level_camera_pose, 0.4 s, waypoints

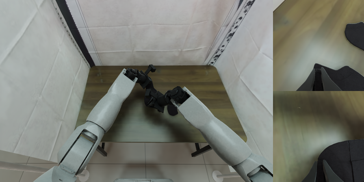R 77 699 373, -60 78 17, 26 -1 97, 9. L 90 702 551, 62 70 35, 51 -1 -86, 9. Base. Head 0 56. Camera 797, 0 83 56, 100 0 0
R519675343440578517526499597009 L523676388562570535551499414009 B500500500 E500500

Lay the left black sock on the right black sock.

R554674344445583490480499598000 L538675387540570559583499445000
